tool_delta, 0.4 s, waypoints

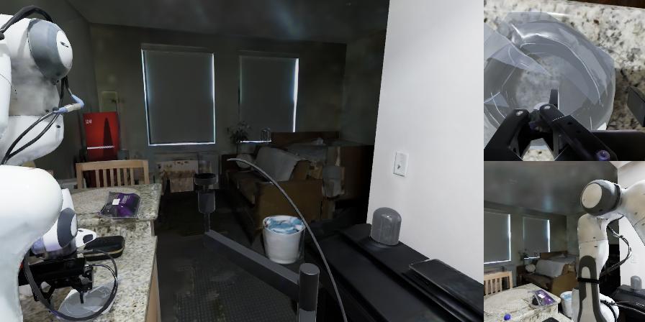R -493 541 607, -1 100 0, -94 -1 -35, 71. Camera 564, 0 20 98, 100 0 0

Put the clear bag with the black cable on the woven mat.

R498504508501500503499
